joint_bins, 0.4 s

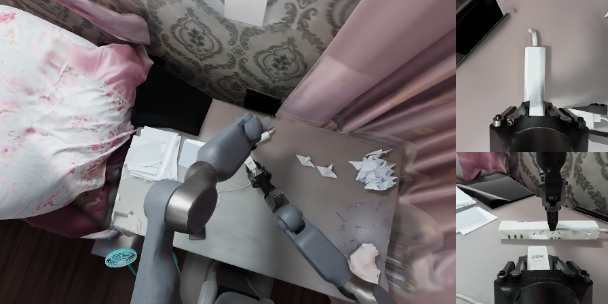R joints -24 60 -42 88 49 -16 12, 544 78 19, 60 60 -52, 71 -71 0, 37. L joints -40 -86 127 -54 -115 39 25, 624 110 34, 7 -7 -99, -74 -67 -1, 23. Camera 398 140 1021, 17 5 -99, 27 -96 0

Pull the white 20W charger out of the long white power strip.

125 123 128 133 128 129 129 0 128 128 128 128 128 128 128 0
